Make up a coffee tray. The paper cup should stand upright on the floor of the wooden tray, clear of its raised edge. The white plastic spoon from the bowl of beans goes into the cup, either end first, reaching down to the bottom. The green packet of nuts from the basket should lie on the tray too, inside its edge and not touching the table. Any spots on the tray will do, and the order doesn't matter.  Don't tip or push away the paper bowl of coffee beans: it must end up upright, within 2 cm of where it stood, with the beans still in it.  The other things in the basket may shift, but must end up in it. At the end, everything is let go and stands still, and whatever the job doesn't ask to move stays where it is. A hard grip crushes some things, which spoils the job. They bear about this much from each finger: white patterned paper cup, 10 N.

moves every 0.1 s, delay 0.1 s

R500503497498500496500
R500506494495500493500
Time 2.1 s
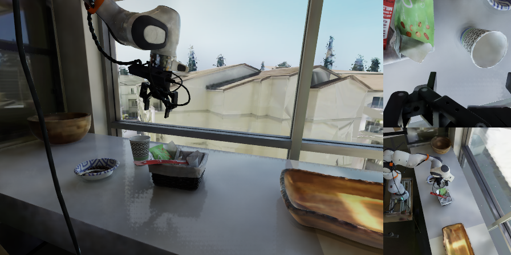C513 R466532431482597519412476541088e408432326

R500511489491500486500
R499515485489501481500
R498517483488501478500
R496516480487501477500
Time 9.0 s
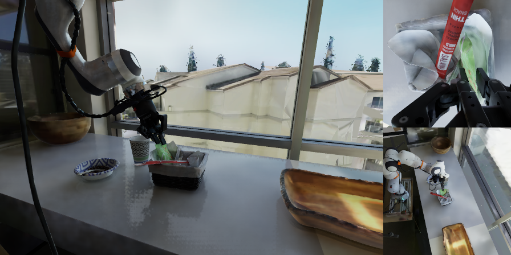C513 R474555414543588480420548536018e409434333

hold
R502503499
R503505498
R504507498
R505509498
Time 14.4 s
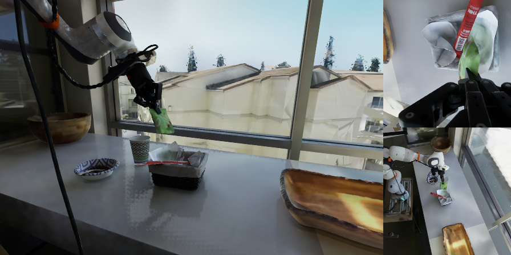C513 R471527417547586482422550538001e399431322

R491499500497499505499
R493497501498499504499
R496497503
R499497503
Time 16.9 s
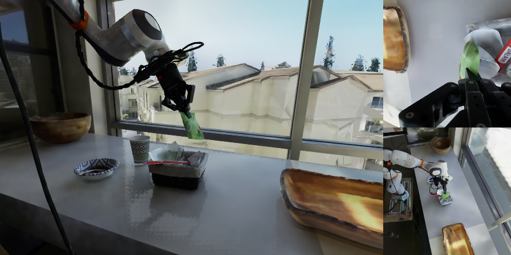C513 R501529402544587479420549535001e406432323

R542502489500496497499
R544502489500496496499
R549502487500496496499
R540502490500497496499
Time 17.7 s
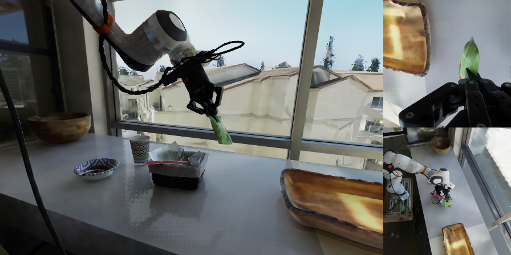C513 R523530393547586479421551533001e413433326

R543503489499497497499
R544503489499496497499
R549503488500496496499
R541502491500496496499
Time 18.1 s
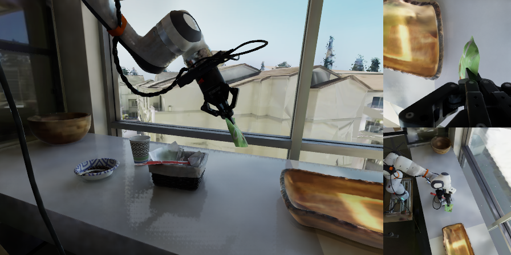C513 R534530389547586479421552533001e417434328

R542503489500496496499
R544503489499496496499
R549502487499496496499
R541502490500497497499
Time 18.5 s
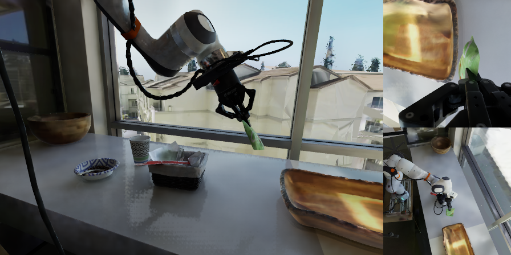C513 R545531384549585479421553532001e422436330

R543503490500497497499
R544503490500496497499
R548504489500496497499
R540504491501497498499
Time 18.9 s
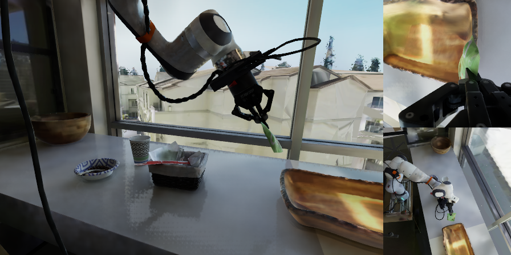C513 R557531379551583478422555529001e429439332

R541505491501497498499
R543505491501497498499
R547504489502497498499
R539504492502497498499
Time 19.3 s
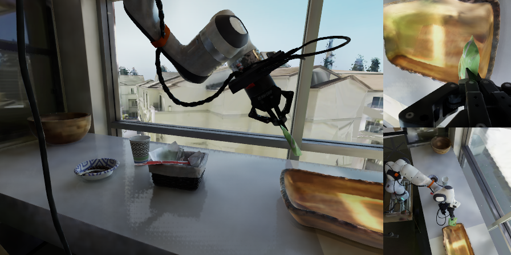C513 R567531375552583478422556528001e434442334

R542506491502497498499
R544508491501497497499
R549508489501497497499
R540508492501498497499
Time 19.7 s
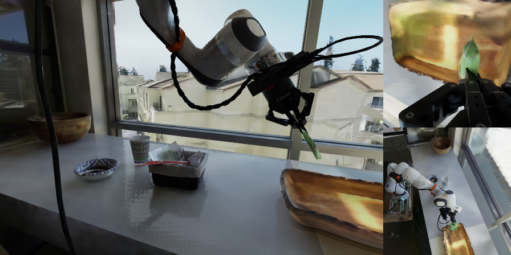C513 R579532370553582478423558527001e441446336

R541511492501498496499
R543513491501497495499
R547515490500497494499
R550520487500497493499
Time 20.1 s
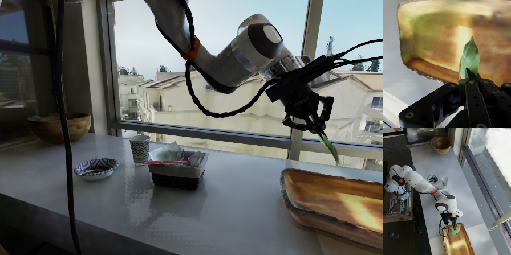C513 R589535366556580478425561526001e448452337

R551523487499498492499
R549525488499498491499
R548527489498497490499
R547529490497498488499
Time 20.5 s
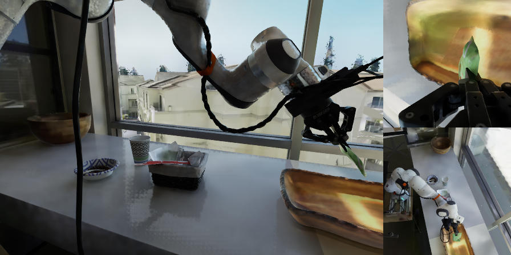C513 R601542362561575477428566523001e455460340

R543528491498499488499
R542531492498499487499
R541533493498499486499
R537531495498499486499
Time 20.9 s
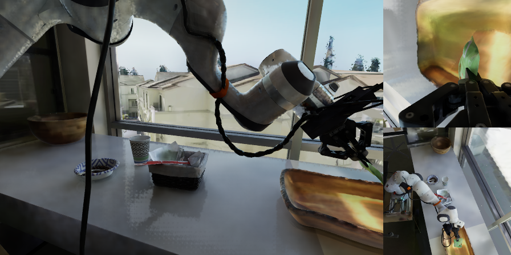C513 R610550358568569475434572521001e461469342

R537534495498499486499
R538535495498499486499
R536533496499499486499
R535536496499498487499
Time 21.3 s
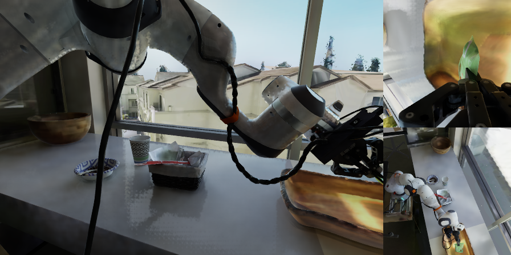C513 R619559356575560472443580518001e467481346

R534539495499498487499
R527531497499498490499
R519529499500498492499
R513526501501498495499
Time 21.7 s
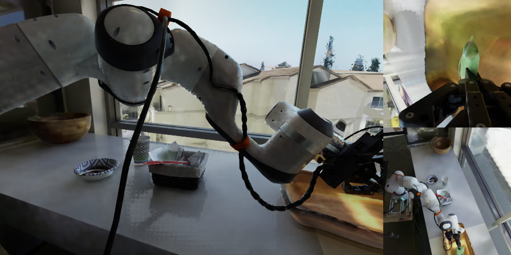C513 R626568354579553470450585515001e471494347

R509518501502498496499
R506512499503498497499
R505507496503499497525
R504505495503499498525
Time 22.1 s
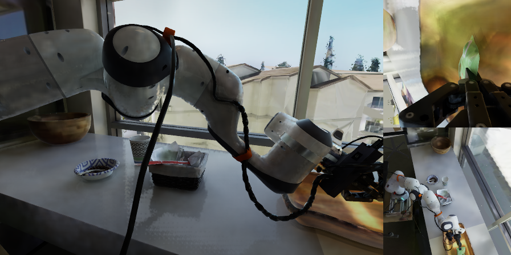C513 R627571356581551470451586514003e472500348

R503505494503499499523
R502506494503499499513
R501507494
R501506495
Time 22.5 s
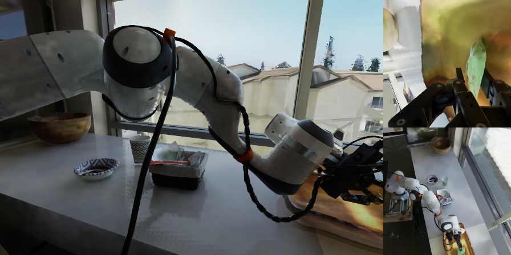C513 R628571355582550471452587515027e472500347

R500504497
hold
R500499502
R500498503
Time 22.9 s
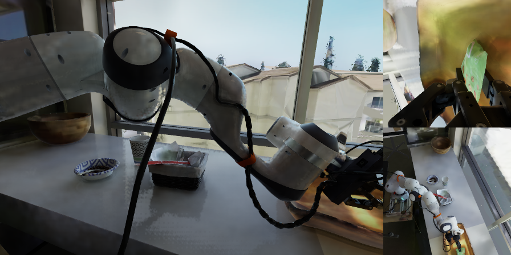C513 R628573354582550472452586516027e473501346

R500499502
hold
R494499502
R489497502
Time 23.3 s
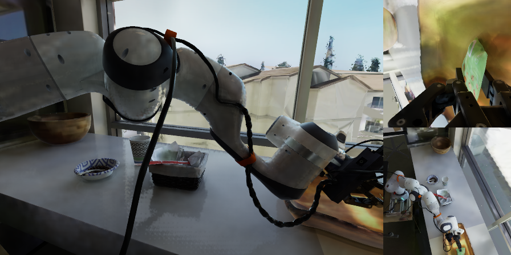C513 R628572355582550473453587516027e472500347

R480490505500500501539
R472483506500501502539
R472463503502501508537
R476446499504502514527
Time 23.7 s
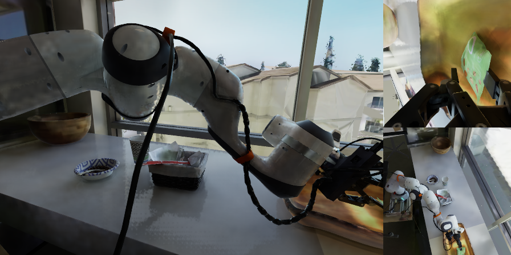C513 R626568358582551474452586517053e471494346

R480433495505502519517
R481429493505501522507
R481432496505500524500
R479439499505498525500
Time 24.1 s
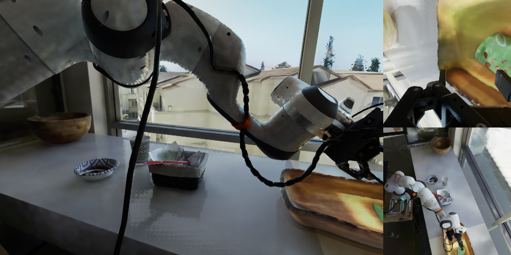C513 R625547356574562475442578523066e469482341

R481464503504498519500
R485487505502497513500
R487507505501497509500
R489517505500498508500
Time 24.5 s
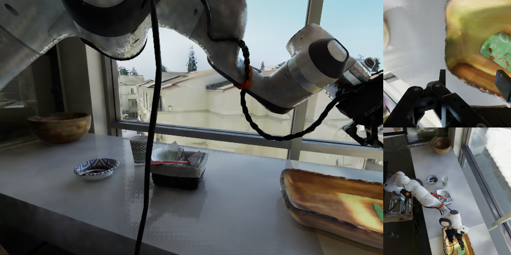C513 R623534356567571478434571525066e468475336

R490517504500498507500
R491514503500499506500
R493510502500499504500
R495505501
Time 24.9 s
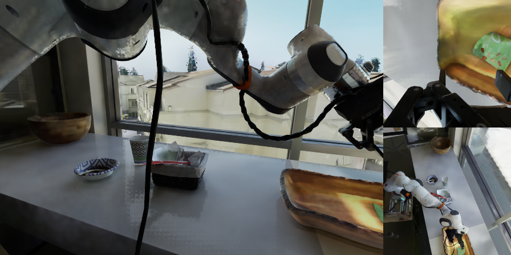C513 R622537357564574478430567524066e468475336

R496502500
R497500500
R497500500
R498499500
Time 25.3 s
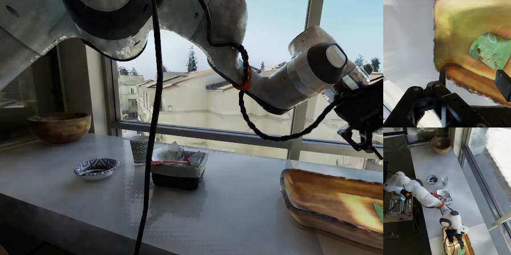C513 R621538357563574479429567524066e468475336

R498498500
R498498500
R498498500
R498498499
R499498498
R499498498
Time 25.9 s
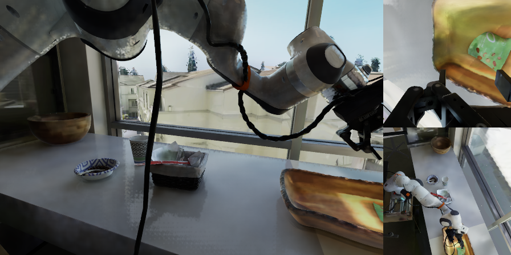C513 R621538357563575479429567524066e468475336

hold
hold
hold
hold
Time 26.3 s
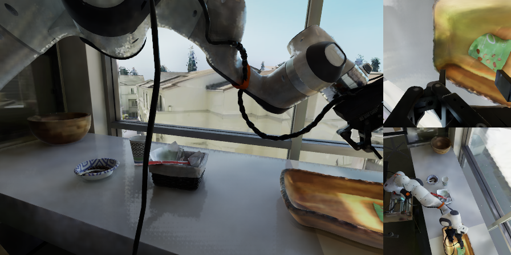C513 R621538357563574478429567524066e467474336

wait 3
R499499504501500500500e500499500
R493496513504500501500e496494501
R482492528508499503500e490485502
R467486547512499506500e483474503
R449480566516497509500e474462503
